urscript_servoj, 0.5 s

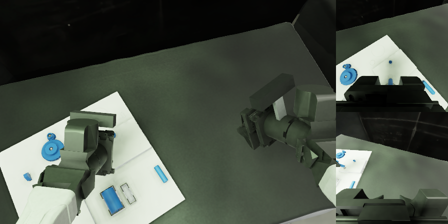R joints -13 73 49 -21 -25 -23, 331 -268 134, 72 27 -64, 35 -94 0, 48. L joints -23 99 64 -19 0 0, 373 92 64, 54 -22 -81, -39 -92 0, 13. Camera 140 -7 754, 41 -12 -90, -29 -96 0
servoj([-0.2267, 1.2696, 0.8548, -0.3730, -0.4372, -0.3949]) # right
rq_move(90) # right
servoj([-0.4025, 1.7346, 1.1219, -0.3294, -0.0024, -0.0054]) # left
rq_move(211) # left

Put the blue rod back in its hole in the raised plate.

rq_move(91) # right
servoj([-0.4019, 1.7491, 1.1186, -0.3325, 0.0015, -0.0040]) # left
rq_move(255) # left
